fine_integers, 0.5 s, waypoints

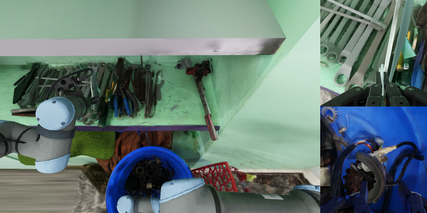R 125 83 -413, -3 -23 -97, -100 -1 3, 47. L 496 307 140, 57 17 -81, 39 -92 9, 3. Camera 148 2 756, 48 1 -87, 4 -100 0
12536,8293,-41347,20965,-20757,2142,4668,49601,30675,14024,-28776,-6263,-9646,331

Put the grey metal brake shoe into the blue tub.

12567,8442,-41221,20975,-20767,2125,4638,58139,16510,12755,-28401,-4778,-7428,27
